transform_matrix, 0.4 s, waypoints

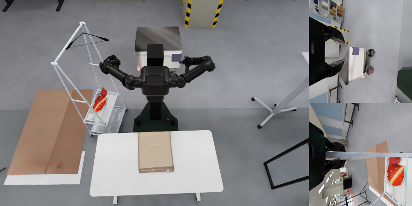R -509 -666 228, -11 -86 -51, 99 -12 -1, 17. L -554 336 229, -71 -4 -71, 6 -100 -1, 66. Camera 1062 13 1807, -55 -1 -84, 0 100 -1
right matrix: 0.049 0.992 -0.112 -0.509 0.504 -0.122 -0.855 -0.666 -0.862 -0.014 -0.506 0.228; gripper: 0.017
left matrix: 0.704 0.064 -0.708 -0.554 0.049 -0.998 -0.041 0.336 -0.709 -0.006 -0.706 0.229; gripper: 0.066

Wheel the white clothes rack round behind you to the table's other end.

right matrix: -0.039 0.998 0.045 -0.429 0.508 0.058 -0.859 -0.776 -0.860 -0.011 -0.510 0.228; gripper: 0.000
left matrix: 0.703 0.065 -0.709 -0.554 0.050 -0.998 -0.041 0.336 -0.710 -0.007 -0.704 0.229
